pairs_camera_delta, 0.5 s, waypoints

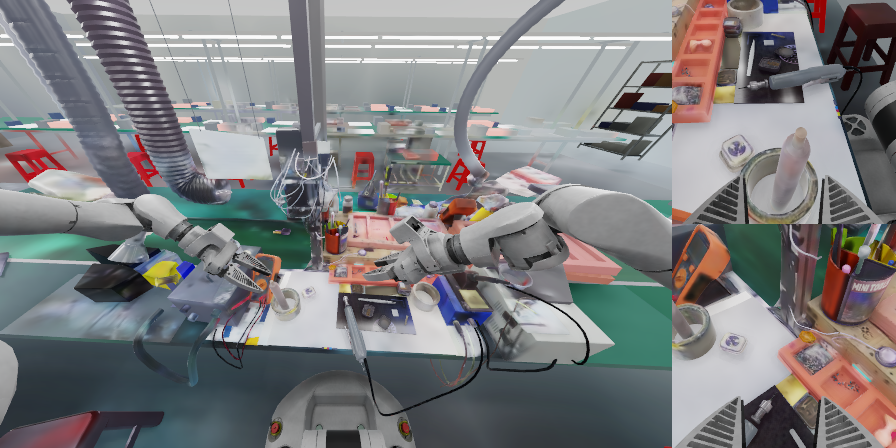R 108 132 545, -49 35 80, 66 -46 60, 52. L -232 177 589, 72 62 32, -13 57 -81, 54. Base. Camera 655, 1 -80 -61

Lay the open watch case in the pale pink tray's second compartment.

R: position x=+1 y=+20 z=+8 rotation rx=-3.9 ry=+2.8 rz=+0.4 grip=+1 | L: position x=-1 y=-2 z=+1 rotation rx=+0.2 ry=-0.1 rz=+0.0 grip=+1 | base forward=+0 left=+0 turn_left=+0.0
